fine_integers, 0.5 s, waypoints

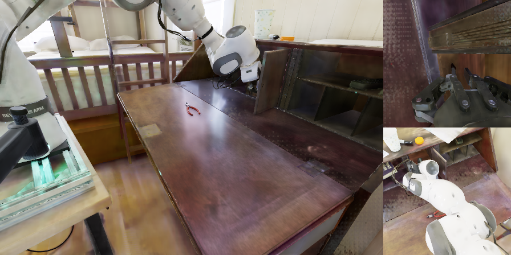R 855 -249 39, 69 -8 -72, 68 -29 68, 24. Camera 35 -673 296, 57 67 -47, 76 -65 0
85517,-24885,3935,20498,14711,7556,2426

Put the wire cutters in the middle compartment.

73954,-22669,7477,20913,14965,7251,2488
